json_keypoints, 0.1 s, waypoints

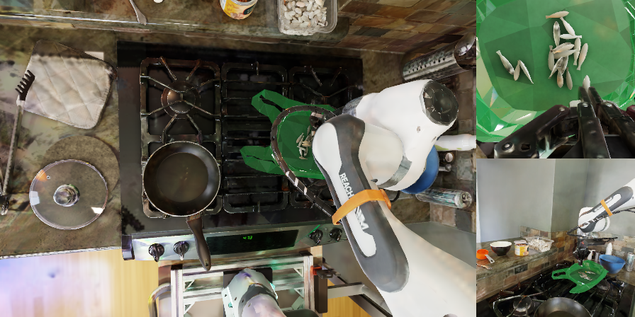R 527 -149 136, 0 -1 -100, 40 92 -1, 5. Camera 452 209 770, -1 -21 -98, 0 -98 21
{"arm": {"points": [526.9, -147.7, 256.4, 522.4, -160.5, 136.5, 532.4, -137.1, 136.4]}}

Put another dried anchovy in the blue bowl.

{"arm": {"points": [520.6, -165.0, 286.1, 515.5, -174.2, 166.1, 523.6, -155.6, 166.1]}}
